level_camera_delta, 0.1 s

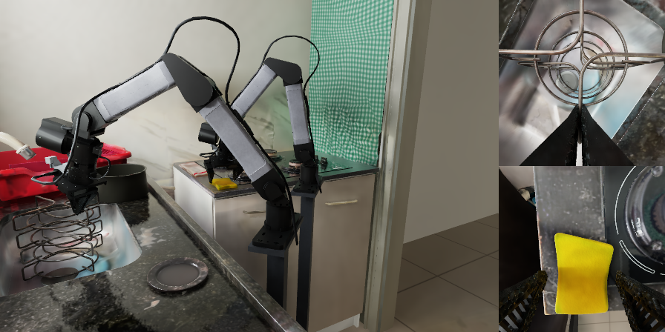R -101 344 1221, -15 93 35, 91 -1 41, 93. L -428 300 783, -31 93 18, 49 0 87, 5. Camera 348, 0 23 97, 100 0 0

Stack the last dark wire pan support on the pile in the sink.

R503506496498498499501 L501502501500500500495
